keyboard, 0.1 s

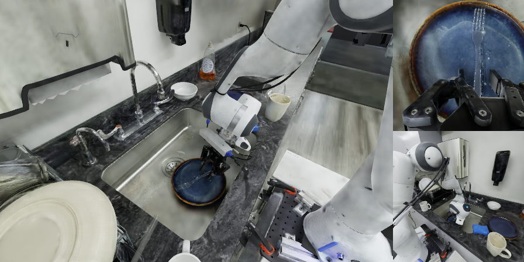R 73 632 477, -42 86 -30, -58 0 82, 44. Camera 533, 3 65 76, 100 -5 0

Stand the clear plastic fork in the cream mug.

> x40
